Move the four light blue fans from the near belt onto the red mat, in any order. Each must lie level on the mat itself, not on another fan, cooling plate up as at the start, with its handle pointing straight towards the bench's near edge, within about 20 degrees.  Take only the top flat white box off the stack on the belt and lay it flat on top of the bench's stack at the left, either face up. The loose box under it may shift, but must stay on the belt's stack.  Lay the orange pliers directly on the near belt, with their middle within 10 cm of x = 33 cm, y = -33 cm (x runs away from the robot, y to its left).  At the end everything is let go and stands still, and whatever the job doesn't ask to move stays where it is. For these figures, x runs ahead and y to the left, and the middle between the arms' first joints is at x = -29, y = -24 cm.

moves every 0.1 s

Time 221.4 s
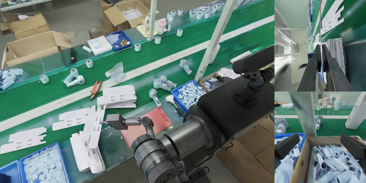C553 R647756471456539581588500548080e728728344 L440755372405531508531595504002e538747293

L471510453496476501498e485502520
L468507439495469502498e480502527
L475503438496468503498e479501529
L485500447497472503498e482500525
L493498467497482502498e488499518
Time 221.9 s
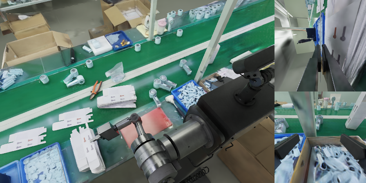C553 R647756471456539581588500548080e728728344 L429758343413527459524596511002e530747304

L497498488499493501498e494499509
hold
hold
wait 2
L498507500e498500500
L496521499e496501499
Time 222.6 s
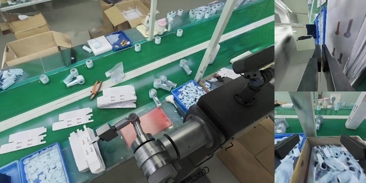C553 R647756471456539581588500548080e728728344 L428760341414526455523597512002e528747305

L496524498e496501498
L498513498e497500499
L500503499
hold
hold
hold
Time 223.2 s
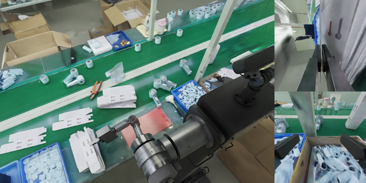C553 R647756471456539581588500548080e728728344 L428764341414526455523597512002e528748304

L500501500500499500515
L500500501500499500515
L500500501500500500507
hold
hold
hold
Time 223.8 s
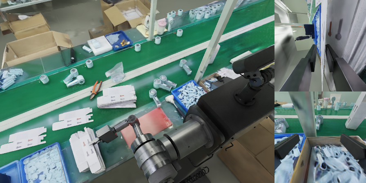C553 R647756471456539581588500548080e728728344 L427764341414525455522597512016e527748305

L501501501503500494505
L503501502506500487505
L504500502508500486507e491501501
L504501502509500486506e482503499
L502498503508500487507
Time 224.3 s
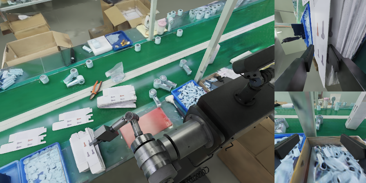C553 R647756471456539581588500548080e728728344 L430766342423549459544587522028e525748306

L503498504508500487505
L505499505507500488506e483501504
L506498504506499491500e476502499
L503496504505500494500
L502498503503500496500
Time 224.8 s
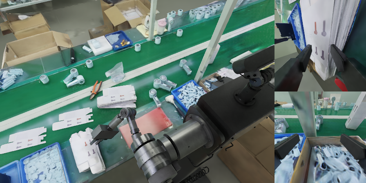C553 R647756471456539581588500548080e728728344 L432766344434566465559575530035e519748309

L504496503504500493508e481500502
L508493505506500488508e475499507
L503486505508500488511
L502485505508500487509
L501490503505500492500
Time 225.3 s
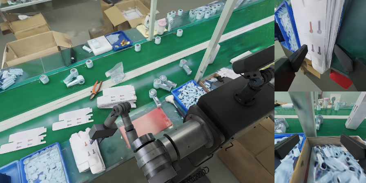C553 R647756471456539581588500548080e728728344 L436762345450582472573557537051e511747314

L499495502503499498500e487499500
Le490501495
L498498500
L499500500
hold
L501500503500500501500e500501498
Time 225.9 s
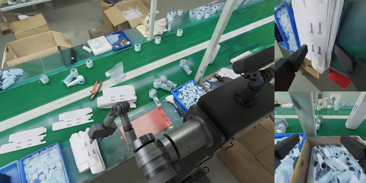C553 R647756471456539581588500548080e728728344 L436762346451583474573556539051e509747314

L503500513501501505500e502501497
L506501527504503509500e504502494
L514502539506505511500e505503491
L523503549509507512500e507504491
L533503557512508513500e509504490
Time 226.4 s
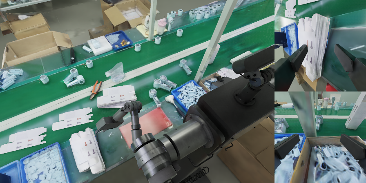C553 R647756471456539581588500548080e728728344 L442761365434575488564564543051e511748311

L545504559514510512500e511504489
L555505559516512509500e512504488
L563505554517512506500e512503488
L566503546516512504500e512503489
L562502537515511502500e511502490
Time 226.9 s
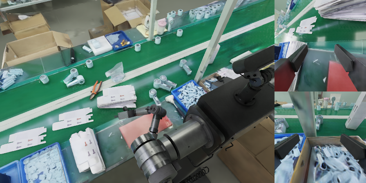C553 R647756471456539581588500548080e728728344 L471762393426563523564558551051e517749306

L551502525512509500500e508501492
L532502514506506500500e505501495
L513502504e502500498
L502501500
hold
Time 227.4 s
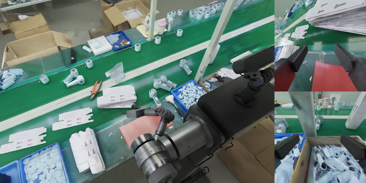C553 R647756471456539581588500548080e728728344 L482762398427560533568554551051e519750304

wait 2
L503500505502501500500e500500501
L509499519507503499500e498500502
L519498535513506499500e495500503
L531498548517510498500e492500504
L542498555520513496500e490500505
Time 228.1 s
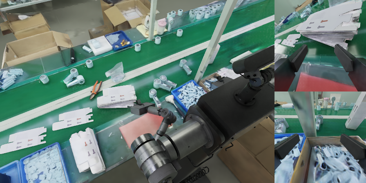C553 R647756471456539581588500548080e728728344 L493761415434553554575539553052e517750305

L553499556521516494500e488500505
L561503551519517492500e488499505
L565506543517518490500e489499505
L565508534514517489500e489499504
L558510522510515489500e491499504
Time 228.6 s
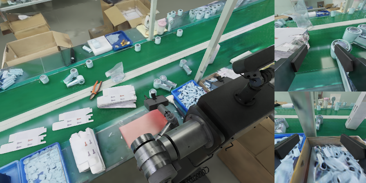C553 R647756471456539581588500548080e728728344 L526763438465540585593507535052e512749307

L545509514506512491500e493499503
L526507507503507495500e495499502
L509503502501503499500e498500501
L501501500
hold
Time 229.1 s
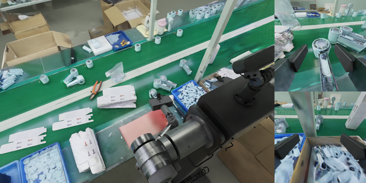C553 R647756471456539581588500548080e728728344 L536765441475538589596500527052e511749308

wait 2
L502505501500496500500
L504511502500492500500
L508513502500491499500e544500497
L506513501500495499500e537500491
L504517499
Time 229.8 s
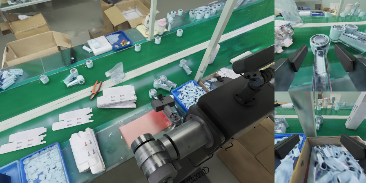C553 R647756471456539581588500548080e728728344 L537771442467537587593500536052e523749307

L500516499
L500513500
L500511500e510500494
L500509500e512500493
L500510498
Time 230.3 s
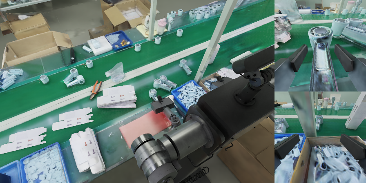C553 R647756471456539581588500548080e728728344 L537776442466537586593500536052e525749305

L500505499500500500460
L500502500500500500460
L500500500500500500466
L500500500500500500473
L499500500500500500473
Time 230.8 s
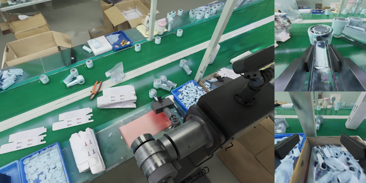C553 R647756471456539581588500548080e728728344 L537777442466537587593500536027e525749305

L500500500500500500473
L500494500
L500488500
L500486500
L500485500
L501485500e510499496
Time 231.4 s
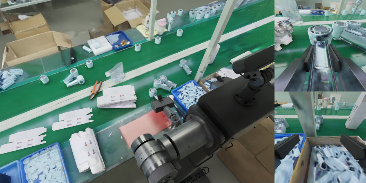C553 R647756471456539581588500548080e728728344 L537772442466538586593500536027e526749305

L501486500e510499497
L500493500
L500498500
hold
hold
L494500492e493502492
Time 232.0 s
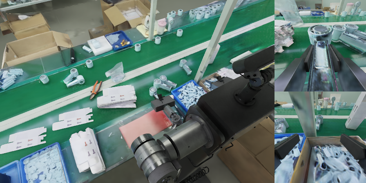C553 R647756471456539581588500548080e728728344 L537769441467538586593500536027e526749302

L478502473501502502490e474505471
L463503451502503504490e453506448
L457501438503504505490e440501436
L464496442502506504490e442495440
L477497459500505503490e459493459
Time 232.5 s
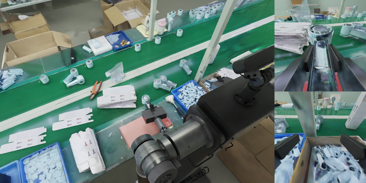C553 R647756471456539581588500548080e728728344 L520768418470532590595503531027e507749281

L490499482e482496483
L498501495
hold
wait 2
L493503489500498500490e496498491
L474510460498494499490e484491467
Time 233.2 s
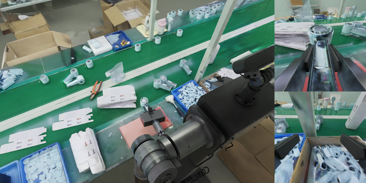C553 R647756471456539581588500548080e728728344 L517768412469532590595503532027e500747272

L455515427496491498490e470479441
L446511407496489497490e460466426
L449502406496490497490e457458429
L460494423497493498490e461458444
L476493452498496499490e473470466
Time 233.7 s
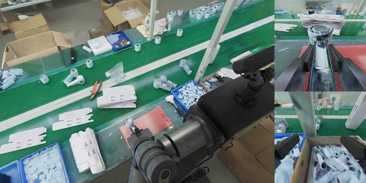C553 R647756471456539581588500548080e728728344 L493768372456538581588500548027e484732244

L491498480e488486487
L499500495
L500500499
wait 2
L500506500
L500512500
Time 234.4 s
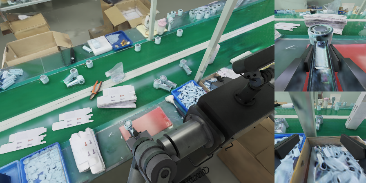C553 R647756471456539581588500548080e728728344 L492769369455538581587500548027e482729241

L500515500
L499514501e511501495
L499508501e513500493
L499506498
L500507499
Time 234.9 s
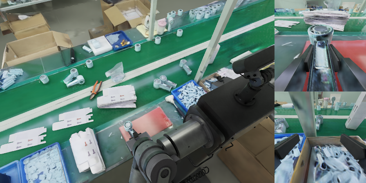C553 R647756471456539581588500548080e728728344 L491774369455538581588500548027e485730241

L500505500500500500519
L500501500500500500519
L500500500500500500513
hold
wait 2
L500494500
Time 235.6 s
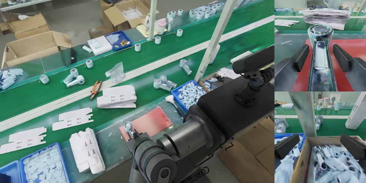C553 R647756471456539581588500548080e728728344 L491775369455538581588500548045e485730240

L500488500
L500486500e507497493
L500486500e508497492
L500488499
L501488499
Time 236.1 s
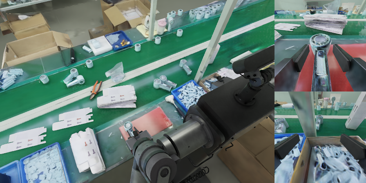C553 R647756471456539581588500548080e728728344 L491768369455538581588500548045e487729238

L500486499
L500489500
L501490500500500500460
L501489500500500500460
L500494499500500500473e506498495
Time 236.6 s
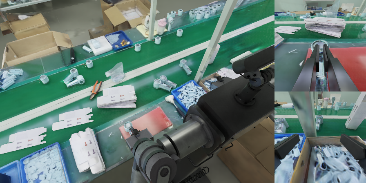C553 R647756471456539581588500548080e728728344 L491762369455538581588500548003e488729237

L500498499500500500493e505498496
hold
hold
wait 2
L496501505500500501500e501503504
L484504520501497503500e505513516
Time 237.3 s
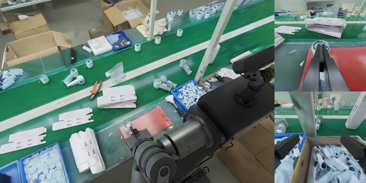C553 R647756471456539581588500548080e728728344 L490762371454537581587501549000e490730240

L467505539501494506500e512525533
L452502558501491507500e518534551
L440496571502489506500e521538568
L435489581503487503500e523536584
L435482586504487499500e523529597
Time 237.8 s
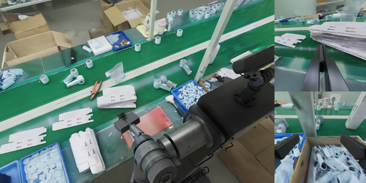C553 R647756471456539581588500548080e728728344 L463764402438533571577509563000e499745269

L442474589505489495500e522519604
L454469587506491492500e521507604
L468466582506494490500e519496597
L482467571506497490500e517489583
L492471556506499491500e514487563
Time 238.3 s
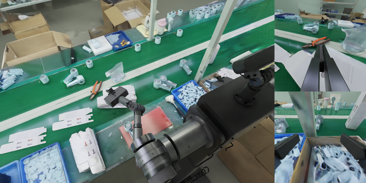C553 R647756471456539581588500548080e728728344 L445751442436537567570493571000e508747313

L498481535504500494500e509490538
L500490514e503495516
L500497503
hold
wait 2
L499503503499501500500e498499503
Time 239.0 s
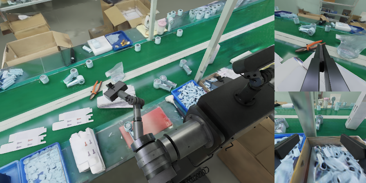C553 R647756471456539581588500548080e728728344 L445748448438538568570489570000e509744323

L498510512496503500500e493496510
L494518522492505500500e486492519
L490523530489506499500e479487528
L486526534487508498500e474481534
L483527536486509498500e471476538
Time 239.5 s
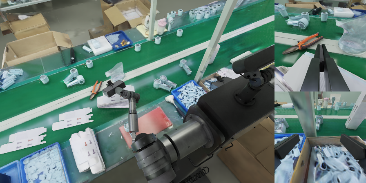C553 R647756471456539581588500548080e728728344 L442762461447553566578500562000e501738334

L479526534485509497500e469471541
L477522530486509495500e468466541
L476515525487507494500e469462539
L477509520489507494500e471460537
L480503517491506493500e474460532
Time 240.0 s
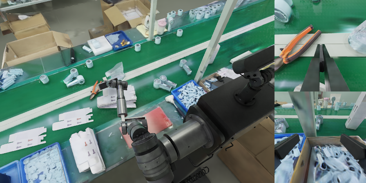C553 R647756471456539581588500548080e728728344 L433774473465574558588505548000e486722353

L483499512493505493500e477462527
L486494509495504494500e482467521
L490494505497502495500e487474515
L494495504498501497500e492484509
L496497502e496493504
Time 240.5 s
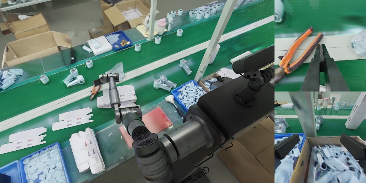C553 R647756471456539581588500548080e728728344 L429774476475581553590500543000e479709361

L498498501
hold
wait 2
R505502513500502500500e493507506
R517505544499506500500e476523523
R527504577497509503500e455539544
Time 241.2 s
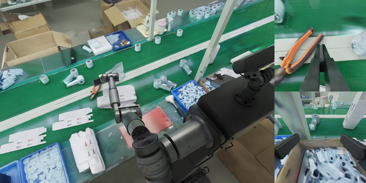C553 R652758482460541582590500544080e722733350 L429774476475581553590500543000e479708362

R526494594497509508500e439544561
R516482591497506514500e434537569
R505475573499503516500e441525563
R499477547501501512500e461512542
R498488519501500506500e483504518
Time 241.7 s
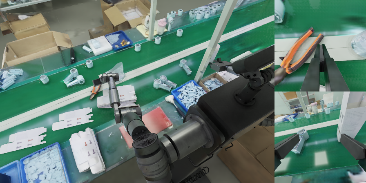C553 R657751516458536583591519538080e697747376 L429773476475581553590500543000e479708362

R500496505
hold
hold
hold
R496504503499499499500e497501505
R485513511498495496500e492502519
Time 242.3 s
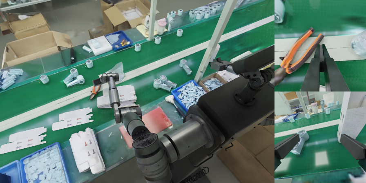C553 R656752518456537582590518540080e695747380 L429773477475581553590500543000e479708362

R471523521496489493500e486503537
R458528529495484490500e480501554
R449526534495480489500e476496566
R442520534495477488500e473490574
R442511531496475488500e473482576
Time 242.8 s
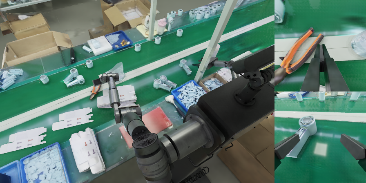C553 R631769530441556558573507568080e684745407 L429773477475581553590500543000e479708362

R445501526498473490500e474476573
R453493520498475491500e477472566
R462488514498478493500e481471556
R473486510500483495500e486475542
R485488507500490497500e492483525
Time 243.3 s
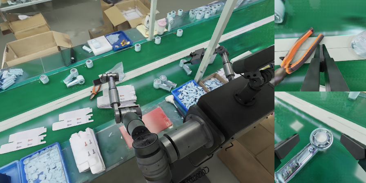C553 R611767536432566531542501591080e675733434 L429773477475581553590500543000e479708362

R494494504500496499500e497492511
R499497502
hold
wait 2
R497504503
R493509505
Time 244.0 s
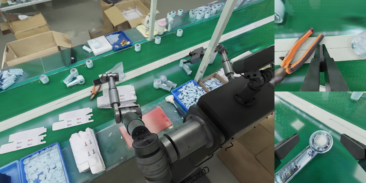C553 R610767537432567529540500592080e674731437 L429773477475581553590500543000e479708362

R491510505
R491509505
R495510503
R498512500
R500513499
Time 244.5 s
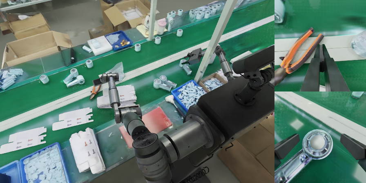C553 R608772540432567530540500592080e673730438 L429773477475581553590500543000e479708362

R499512499
R499510499
R500508499
R500504500500500500460
R500501500500500500460
